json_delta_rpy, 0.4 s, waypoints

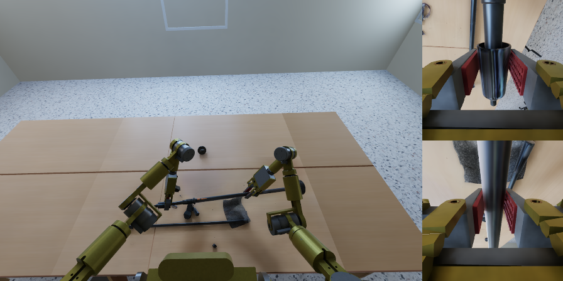R 524 -216 180, -12 52 -84, -98 -20 2, 22. L 439 211 240, -35 25 -90, -93 -22 30, 34. Camera -71 -44 1213, 70 2 -71, -1 -100 -3

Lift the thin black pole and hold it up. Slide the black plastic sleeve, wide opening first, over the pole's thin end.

{"right": {"position": {"x": -9.5, "y": 49.3, "z": 7.0}, "rotation": {"roll": 0.7, "pitch": 0.0, "yaw": 0.2}, "grip": 0.00}, "left": {"position": {"x": 2.6, "y": 2.6, "z": 3.3}, "rotation": {"roll": -4.8, "pitch": -1.0, "yaw": 1.5}, "grip": 0.00}}
